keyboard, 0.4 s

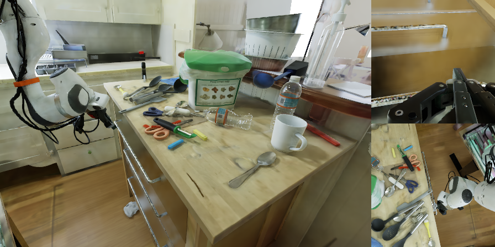R -336 456 786, 28 86 42, -56 -21 80, 0. Camera 330, 2 47 88, 100 -4 0

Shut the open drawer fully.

> d15 w9
